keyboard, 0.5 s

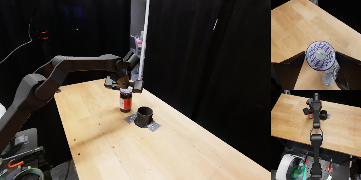R -29 341 636, 11 76 64, 98 1 -18, 67. Camera 474, 3 47 88, 100 -6 0

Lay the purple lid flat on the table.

> a2 f5 k1 e2 z15
